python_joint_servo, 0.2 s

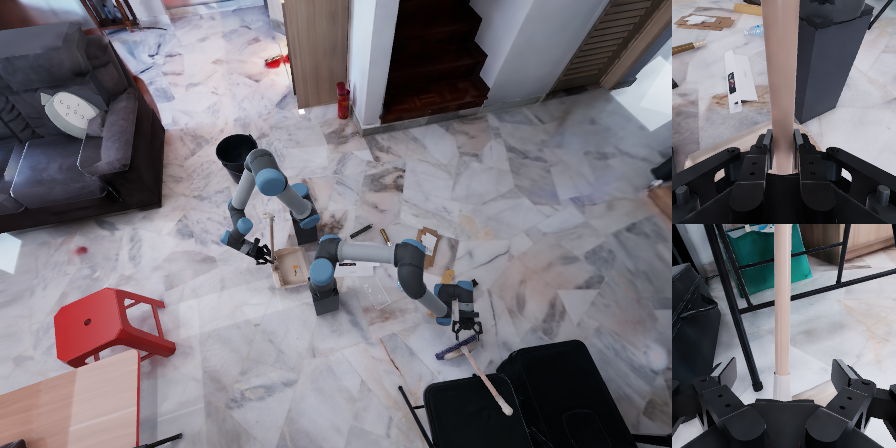R joints -210 -18 69 -168 -152 72, 641 -719 235, -26 -87 -42, -91 36 -19, 85. L joints 6 -70 129 -103 -63 -156, -235 -23 307, 68 -39 -62, -49 -87 1, 17. Camera -92 -812 1918, 14 49 -86, 96 -28 0
right.servo_j([-3.671, -0.317, 1.212, -2.936, -2.654, 1.256])
right.gripper.move(0.085)
left.servo_j([0.105, -1.220, 2.246, -1.805, -1.098, -2.729])
left.gripper.move(0.017)

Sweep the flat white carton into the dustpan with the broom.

left.servo_j([-0.046, -1.295, 2.545, -1.971, -1.081, -2.831])
left.gripper.move(0.000)
